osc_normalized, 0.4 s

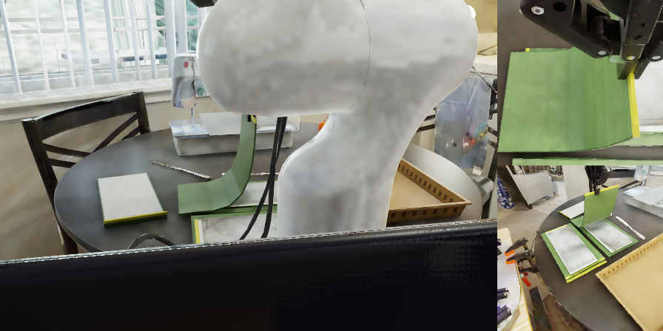R 524 0 204, -2 -2 -100, 2 -100 2, 4. Camera -407 143 433, 93 -14 -34, -15 -99 0

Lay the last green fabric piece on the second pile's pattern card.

[0.013, -0.291, -0.232, 0.003, 0.000, -0.006, 1.00]
